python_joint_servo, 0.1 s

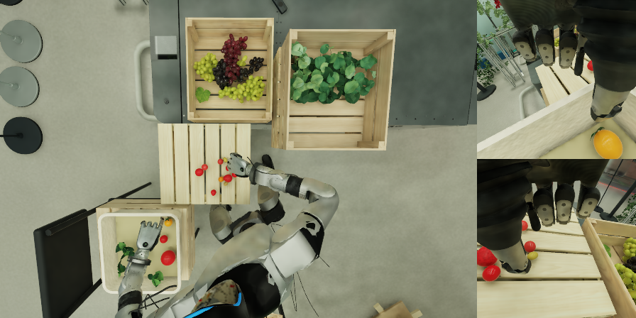R joints -8 -47 46 -9 -79 1 5, 175 -115 233, -10 7 -99, 72 69 -3, 48, tips -17 61 143, -17 128 146, -20 81 88, -31 82 80, -48 89 77. L joints 4 86 -39 13 65 -15 49, 151 289 271, -3 -2 -100, 67 -74 -1, 53, tips 3 60 144, 2 129 144, 11 84 89, 24 88 82, 39 94 78. Camera 252 -172 987, -8 6 -99, -56 -83 0
right.servo_j([-0.132, -0.815, 0.801, -0.165, -1.370, 0.017, 0.082])
right.gripper.move(0.048)
right.move_thumb(-0.017, 0.061, 0.143)
right.move_index(-0.017, 0.128, 0.146)
right.move_middle(-0.020, 0.081, 0.088)
right.move_ring(-0.031, 0.082, 0.080)
right.move_little(-0.048, 0.089, 0.077)
left.servo_j([0.061, 1.509, -0.680, 0.228, 1.134, -0.264, 0.850])
left.gripper.move(0.053)
left.move_thumb(0.003, 0.060, 0.144)
left.move_index(0.002, 0.129, 0.144)
left.move_middle(0.011, 0.084, 0.089)
left.move_ring(0.024, 0.088, 0.082)
left.move_little(0.039, 0.094, 0.078)

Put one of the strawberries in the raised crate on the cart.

right.servo_j([-0.215, -0.695, 0.907, -0.071, -1.499, -0.009, 0.112])
left.servo_j([-0.047, 1.487, -0.660, 0.071, 1.112, -0.293, 0.605])
left.gripper.move(0.057)
